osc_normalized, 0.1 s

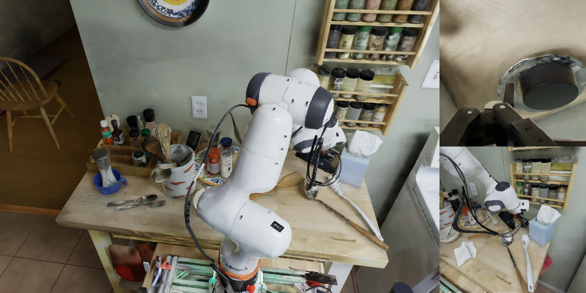R 582 -291 44, 43 -10 -90, 47 87 12, 64. Camera -499 -13 979, 76 11 -64, 14 -99 0

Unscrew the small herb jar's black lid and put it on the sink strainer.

[-0.028, 0.008, 0.051, 0.000, 0.000, 0.000, -0.45]
